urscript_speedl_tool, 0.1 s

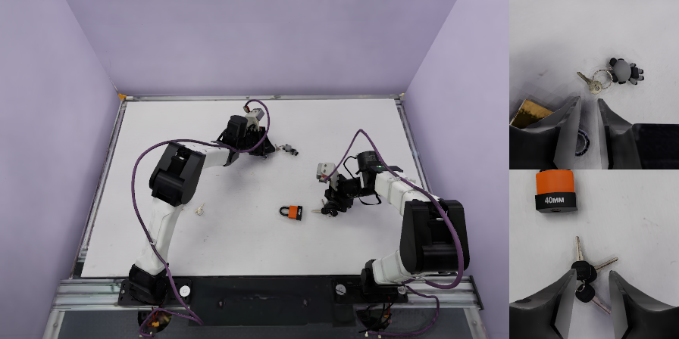R 215 896 419, -68 72 16, 26 3 97, 35. L 43 930 650, 72 48 51, 70 -53 -48, 16. Camera 953, -1 86 51, 100 2 0

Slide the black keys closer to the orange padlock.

speedl(in_tool([-0.008, -0.008, -0.002, 0.06, -0.10, -0.09]), a=5) # right
rq_move(151) # right
speedl(in_tool([0.032, 0.024, -0.035, 0.00, 0.00, 0.00]), a=5) # left
rq_move(209) # left
